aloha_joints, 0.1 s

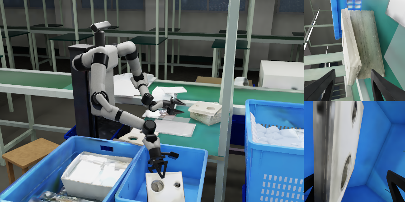R joints -21 36 -25 -73 -17 56 -14, 524 -451 -25, 40 -52 -76, 46 -60 65, 88. L joints -8 37 -57 -117 -45 76 16, 464 161 87, 92 33 -21, -20 -7 -98, 49. Camera 934 -1643 812, -33 88 -34, 94 35 0
[-0.143, 0.640, -0.995, -2.039, -0.786, 1.334, 0.277, 0.55, -0.366, 0.630, -0.441, -1.283, -0.288, 0.970, -0.252, 0.98]

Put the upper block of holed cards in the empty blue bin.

[-0.076, 0.590, -0.905, -1.967, -0.876, 1.244, 0.245, 0.55, -0.445, 0.559, -0.435, -1.070, -0.308, 0.851, -0.459, 1.00]
